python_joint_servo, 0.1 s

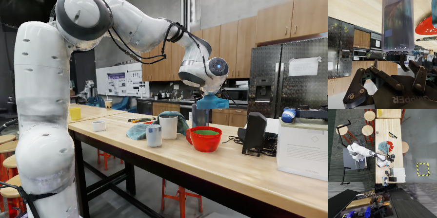R joints -21 5 -9 -113 83 129 -109, 670 -222 203, 83 40 -40, -43 90 -1, 88. Camera -186 -469 288, 85 50 -16, 50 -87 -4
arm.servo_j([-0.374, 0.088, -0.160, -1.968, 1.451, 2.256, -1.911])
arm.gripper.move(0.088)

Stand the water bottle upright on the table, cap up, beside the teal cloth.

arm.servo_j([-0.405, -0.035, -0.206, -2.054, 1.386, 2.186, -1.879])
arm.gripper.move(0.087)
